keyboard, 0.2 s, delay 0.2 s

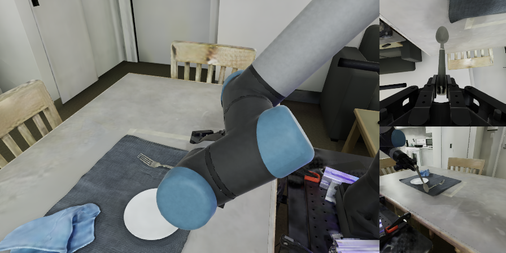R 84 343 465, 31 32 89, -92 -12 37, 13. Camera 507, 0 56 83, 100 0 0

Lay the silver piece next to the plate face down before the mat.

> a7 f10 s22 k2 j1 x13
